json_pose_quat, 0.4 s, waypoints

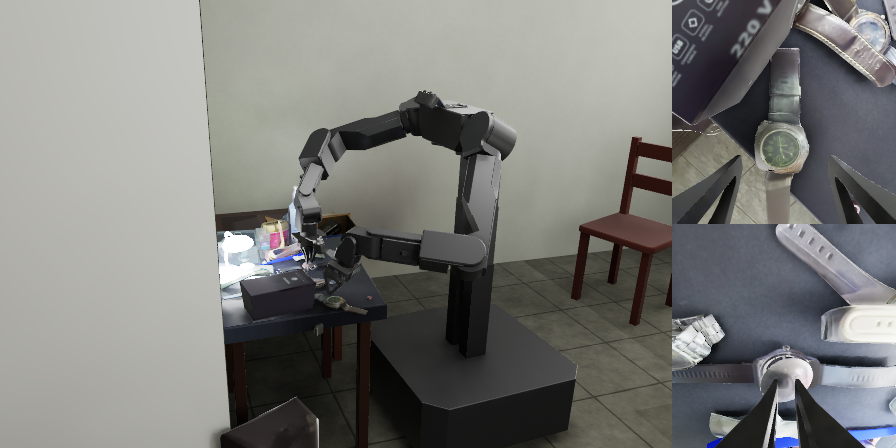R 441 -123 34, 0 0 -100, 100 7 0, 13. L 445 149 59, 23 -26 -94, -74 -67 0, 68. Camera 986 1638 832, -32 -88 -34, -94 34 0
{"right": {"position": [0.441, -0.123, 0.034], "rotation": [0.001, 0.683, 0.730, 0.001], "gripper": 0.013}, "left": {"position": [0.445, 0.149, 0.059], "rotation": [0.072, 0.900, -0.399, 0.159], "gripper": 0.068}}

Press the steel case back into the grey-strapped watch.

{"right": {"position": [0.436, -0.125, 0.024], "rotation": [0.000, 0.683, 0.730, 0.000], "gripper": 0.014}}
